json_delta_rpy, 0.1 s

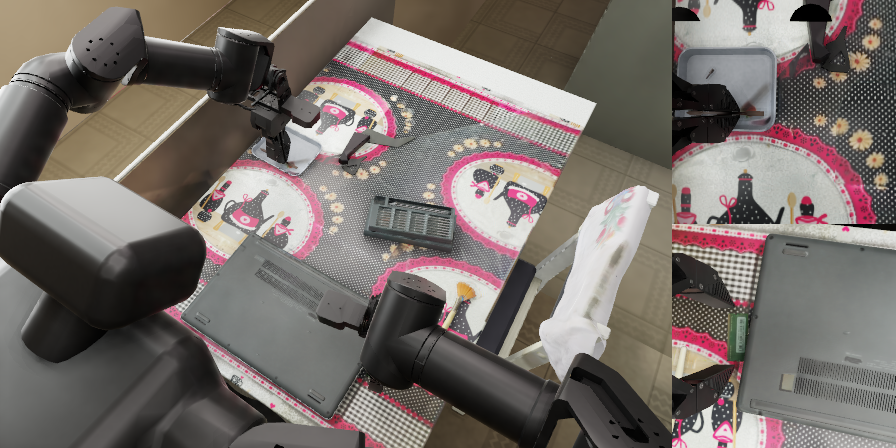R 279 -225 19, 0 -1 -100, 99 17 0, 76. L 577 234 24, 5 -1 -100, -100 1 -5, 4. Camera 9 -286 933, 45 28 -85, 54 -84 0

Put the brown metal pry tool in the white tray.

{"right": {"position": {"x": 0.8, "y": -1.7, "z": 1.3}, "rotation": {"roll": -0.4, "pitch": -0.1, "yaw": -0.3}, "grip": 0.71}, "left": {"position": {"x": -0.5, "y": -0.2, "z": -2.3}, "grip": 0.00}}
